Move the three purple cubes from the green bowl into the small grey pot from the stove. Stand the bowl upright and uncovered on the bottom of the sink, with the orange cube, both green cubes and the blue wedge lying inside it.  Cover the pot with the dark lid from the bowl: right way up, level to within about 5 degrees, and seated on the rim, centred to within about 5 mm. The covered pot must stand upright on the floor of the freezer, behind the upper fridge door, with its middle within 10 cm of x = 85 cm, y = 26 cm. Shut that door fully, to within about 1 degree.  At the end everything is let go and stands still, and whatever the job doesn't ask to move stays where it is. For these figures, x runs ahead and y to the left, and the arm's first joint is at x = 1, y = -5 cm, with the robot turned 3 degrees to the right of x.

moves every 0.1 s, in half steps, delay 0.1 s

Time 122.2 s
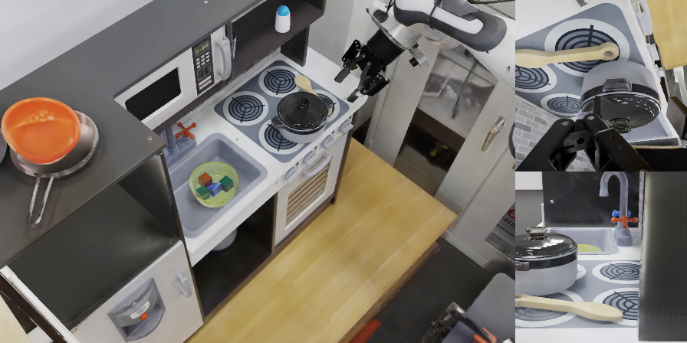C556 R550732469442579478535500406064e618655369

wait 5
R492518496500500500512
R486534493500500500512
R484540493500500500510
R480544497500502500505
R480544501
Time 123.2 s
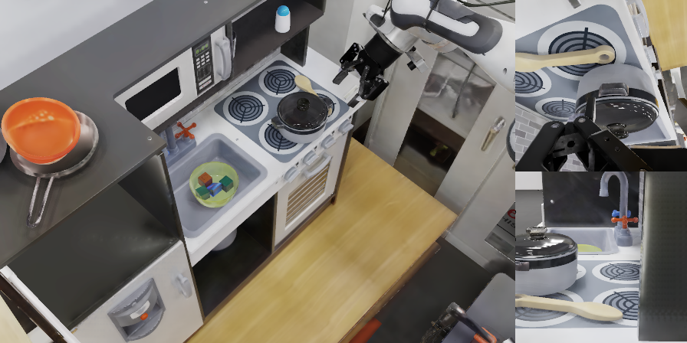C556 R549735467443579477536499407077e617656369

R480540505
R482534507
R486526507
R486524507504504502500
R484522507504504502500
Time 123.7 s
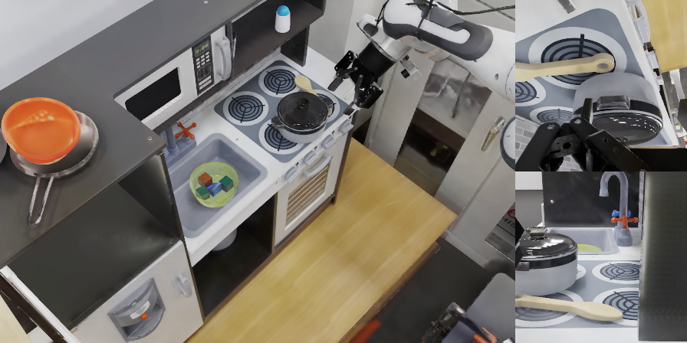C556 R546740466444579476536498407081e616658370

R484524505
R482526505
R484522505
R488518507
R492512508
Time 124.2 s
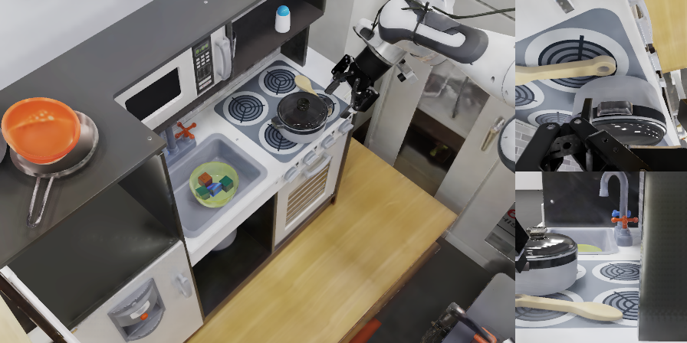C556 R545742466444579476536498407081e616659370

R493510510
R493510510
R493510510
R494508506
R494506502
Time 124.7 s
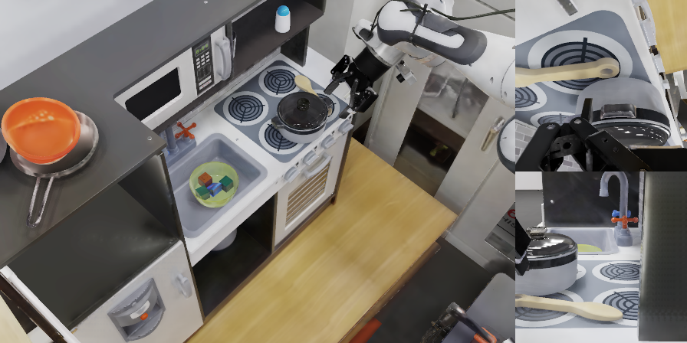C556 R544743467443579478535499406081e615659370

R496502500
hold
R498496500
R498494500
R498494500
R498494500
R498494500
R500496500
R500496500
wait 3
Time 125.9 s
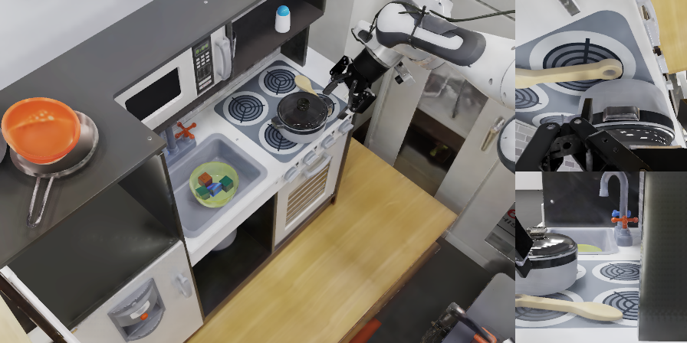C556 R544744467443579479534500406081e615659370

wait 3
R500500498500498500460
R500500498500498500460
R500500498500498500460
R500500498500498500460
R500500498500498500460
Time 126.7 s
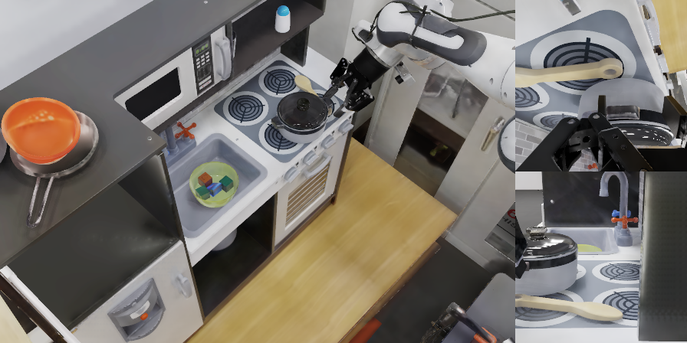C556 R544744467442579479534500406052e616659370

R500500498500498500460
R500500498500500500464
R500500498500500500468
R506484492500500500468
R513468487500500500468
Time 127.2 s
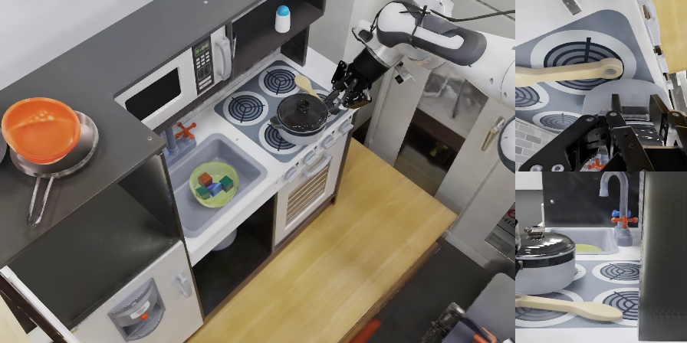C556 R544744467442579479535500406032e616658370

R511458475
R506450462
R491452441500498500490
R476458425502496498490
R474470426
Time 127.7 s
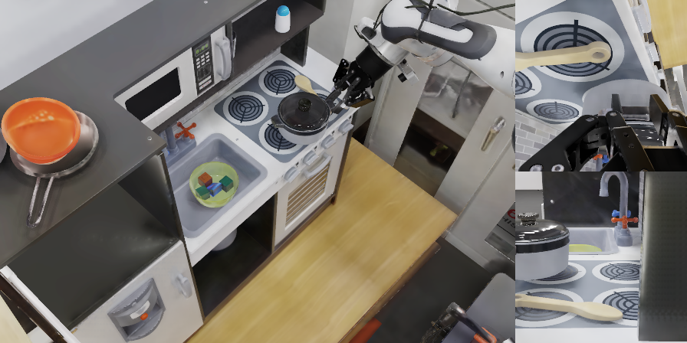C556 R543738463441578477536500407032e619652368

R473474420
R473474414502498496490
R471470408
R484474429
R484474427504498496490
